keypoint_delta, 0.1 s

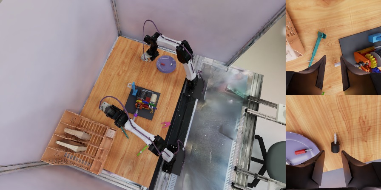R 79 1281 740, -20 95 -24, -78 -1 63, 41. L -180 1186 235, -35 84 42, 54 -19 82, 30. Camera 1349, 0 95 30, 100 0 0

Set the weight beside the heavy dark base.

R497506518508504508507504507 L487524507517516481510505496
